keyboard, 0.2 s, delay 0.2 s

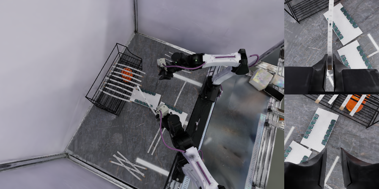R 123 922 423, -80 59 -10, -9 4 99, 28. L 97 916 159, -52 55 65, 79 3 61, 8. Camera 1142, 1 95 31, 100 -1 0

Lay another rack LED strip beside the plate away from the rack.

R> a26 r6 w11 e5 L> d12 f11 w4 k1 e5 l1 x8
